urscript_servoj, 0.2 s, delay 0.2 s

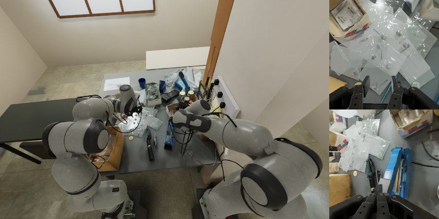R joints 32 -17 -7 -151 39 154 -1, 441 -66 246, 25 44 -86, -7 -88 -47, 0. L joints 8 10 -15 -124 9 142 -36, 590 234 179, 16 2 -99, 36 -93 4, 46. Camera -114 -21 1082, 64 1 -77, -2 -100 -3
servoj([0.5522, -0.3021, -0.1167, -2.6380, 0.6825, 2.6874, -0.0204]) # right
rq_move(255) # right
servoj([0.1321, 0.1738, -0.2662, -2.1657, 0.1558, 2.4741, -0.6296]) # left
rq_move(123) # left

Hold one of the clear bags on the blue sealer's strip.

servoj([0.6108, -0.2281, -0.1495, -2.6196, 0.8106, 2.7306, -0.1217]) # right
servoj([0.0765, 0.4048, -0.2471, -1.9167, 0.1992, 2.3740, -0.7383]) # left
rq_move(121) # left
